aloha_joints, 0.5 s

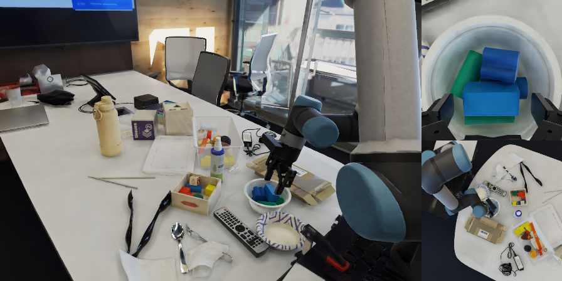R joints -220 -58 134 -162 -75 -101, 439 -114 87, 12 23 -97, 87 -49 -1, 74. Camera 34 550 618, 65 -61 -45, -67 -74 3
[-3.846, -1.019, 2.333, -2.832, -1.313, -1.767, 0.87]

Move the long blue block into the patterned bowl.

[-3.832, -0.949, 2.328, -2.901, -1.312, -1.753, 0.67]
